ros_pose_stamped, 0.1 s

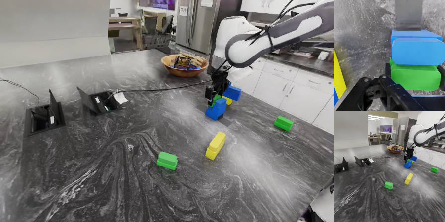R 538 -96 75, -2 -4 -100, 29 96 -5, 63. Camera 382 576 464, 43 -69 -57, -83 -55 4
pose: {position: {x: 0.5378, y: -0.0956, z: 0.0755}, orientation: {x: -0.148, y: -0.989, z: 0.022, w: 0.006}}
gripper: {position: 0.0630}

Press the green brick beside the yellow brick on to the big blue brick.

pose: {position: {x: 0.5396, y: -0.0951, z: 0.0745}, orientation: {x: -0.148, y: -0.989, z: 0.023, w: 0.006}}
gripper: {position: 0.0234}
